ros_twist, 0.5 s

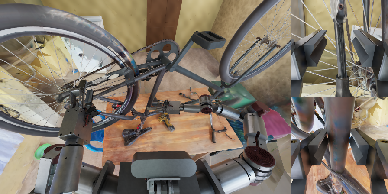R 390 8 382, 23 95 -21, 94 -27 -19, 31. L 244 261 707, 99 15 0, 1 -10 -99, 38. Camera -60 46 1019, 64 -1 -77, -1 -100 1

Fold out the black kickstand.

right_twist: {linear: {x: 0.000, y: 0.000, z: 0.000}, angular: {x: 0.00, y: 0.00, z: 0.00}}
right_gripper: {position: 0.020}
left_twist: {linear: {x: 0.001, y: 0.001, z: 0.044}, angular: {x: 0.30, y: 0.00, z: -0.07}}
left_gripper: {position: 0.039}
